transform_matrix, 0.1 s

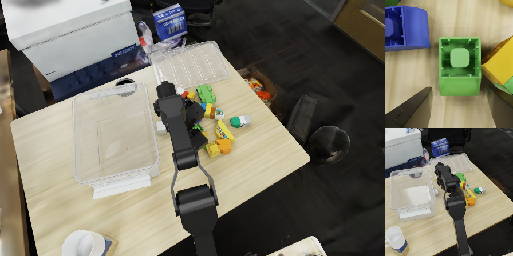R 496 -123 34, 9 -35 -93, -97 -25 0, 41. Camera 152 5 749, 44 -17 -88, -37 -93 0
matrix: 0.235 -0.968 0.090 0.496 -0.901 -0.251 -0.353 -0.123 0.365 0.001 -0.931 0.034; gripper: 0.041

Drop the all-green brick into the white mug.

matrix: 0.234 -0.968 0.091 0.496 -0.902 -0.251 -0.350 -0.124 0.362 0.000 -0.932 0.026
